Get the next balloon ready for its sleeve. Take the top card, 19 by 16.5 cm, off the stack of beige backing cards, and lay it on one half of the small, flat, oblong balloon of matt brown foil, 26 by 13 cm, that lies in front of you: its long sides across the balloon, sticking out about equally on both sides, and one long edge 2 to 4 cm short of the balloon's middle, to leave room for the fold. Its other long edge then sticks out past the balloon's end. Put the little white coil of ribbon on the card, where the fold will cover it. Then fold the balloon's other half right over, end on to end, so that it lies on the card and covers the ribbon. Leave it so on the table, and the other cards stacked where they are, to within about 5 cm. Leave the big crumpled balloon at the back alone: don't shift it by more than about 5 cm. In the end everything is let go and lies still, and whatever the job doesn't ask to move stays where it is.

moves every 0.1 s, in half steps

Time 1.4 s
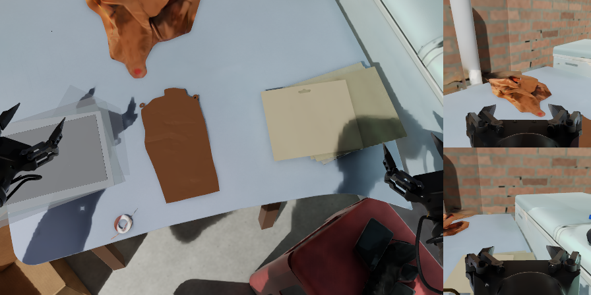C568 R579726344483527595598497518088e598734186 L418728362531527591594503467089e372733210

R492508501495500509500
R486516500490500517500
R472528502484502534489e503502512
R464540503478504547489e506500515
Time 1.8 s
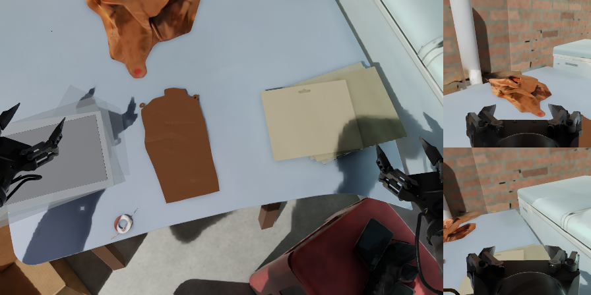C568 R576728344480531593598513517085e597735188 L418728362531527591594503467089e372733210

R460548501474502550484
R460546503474502552490
R460548503474502552486e522484515
R460548501474502550491e518486516
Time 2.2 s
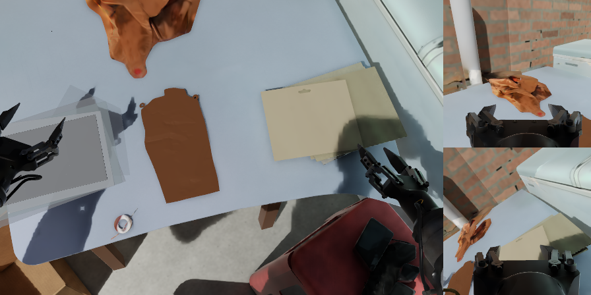C568 R565738344466538586583555509065e599734192 L418728362531527591594503467089e372733210

R462548501472502550486
R460548503472502552490
R460546505474502552486e506500517
R460548503474502552490e516488512
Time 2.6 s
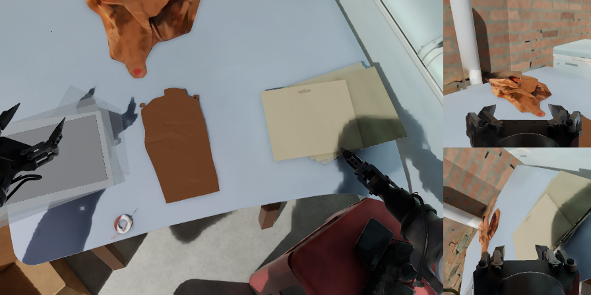C568 R556746344451537579555583495049e599735195 L418728362531527591594503467089e372733210

R464552503472502550486
R462552503472502552490
R462548503474504552486e508496515
R462550503474504550491e518486516
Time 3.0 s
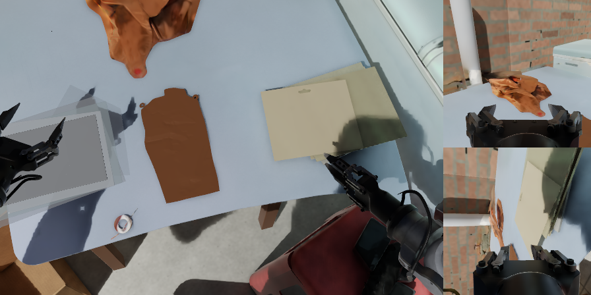C568 R548755344439531573520595477033e599736198 L418728362531527591594503467089e372733210

R474542499480502535491
R482530500487500526495
R492512503494500513500e513488508
R500506502e519482506
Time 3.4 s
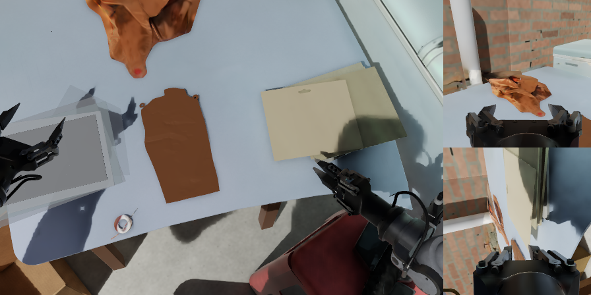C568 R545760345435527571506595469027e601735200 L418728362531527591594503467089e372733210

hold
hold
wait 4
R489516507496500501500
R480530515
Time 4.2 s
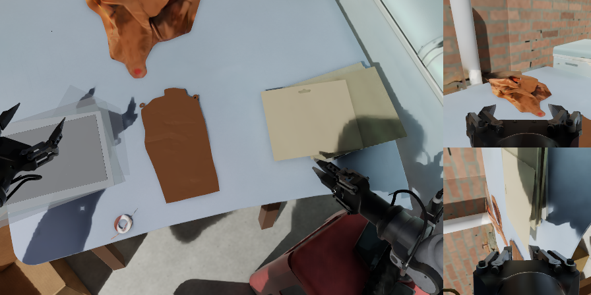C568 R543762345435528571506595468027e601734202 L418728362531527591594503467089e372733210

R465542527494500499500e501504538
R460550533492500499500e502504548
R459530540
R461516545
